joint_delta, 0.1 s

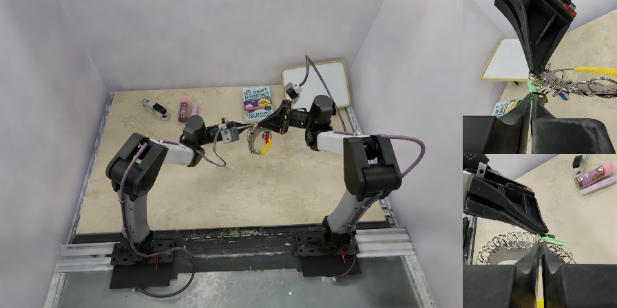R joints 4 100 51 47 -70 19, 380 -112 207, 27 96 -2, 89 -26 -37, 2. L joints -32 114 57 64 47 30, 380 -64 191, 19 -98 8, -79 -20 -58, 2. Camera -149 13 879, 52 -2 -86, -4 -100 -1

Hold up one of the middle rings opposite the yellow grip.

R500500500500500500498 L498499501496498495498
